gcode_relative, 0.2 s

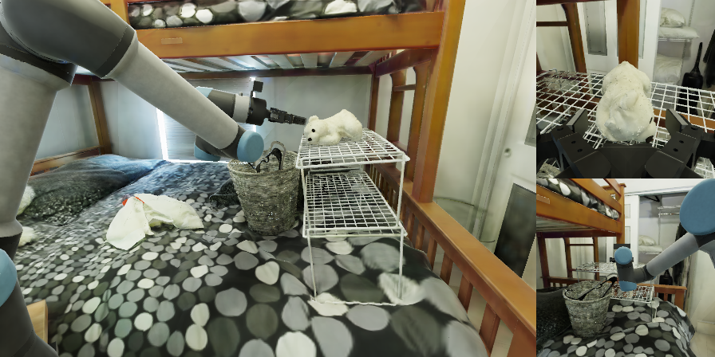R 712 116 429, 88 -44 -21, -44 -90 0, 85. Camera 150 -478 502, 57 76 -30, 80 -60 -2

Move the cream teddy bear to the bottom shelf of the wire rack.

G91 G1 X6.8 Y-4.7 Z-5.2 A-0.1 B-0.6 C-0.3 S84.9
